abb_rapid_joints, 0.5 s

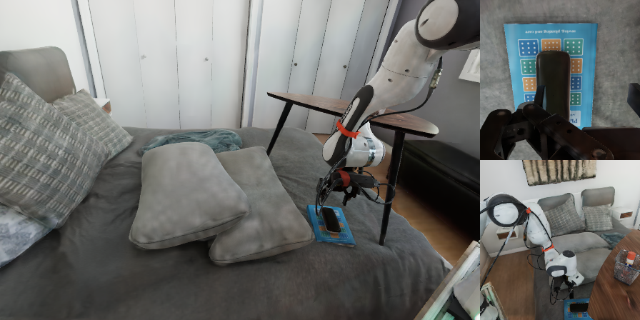R joints -9 39 -6 -130 17 169 12, 486 -160 -332, 1 -2 -100, 65 76 -1, 83. Camera 66 637 239, 71 -54 -45, -58 -81 6
MoveAbsJ [-8.8,39.2,-6.3,-129.6,17.1,169.0,11.6], vmax, fine, tool0;
g_MoveTo 83.2;

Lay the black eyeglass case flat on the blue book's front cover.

MoveAbsJ [-9.0,38.6,-6.1,-130.1,17.2,168.8,11.5], vmax, fine, tool0;
g_MoveTo 83.3;
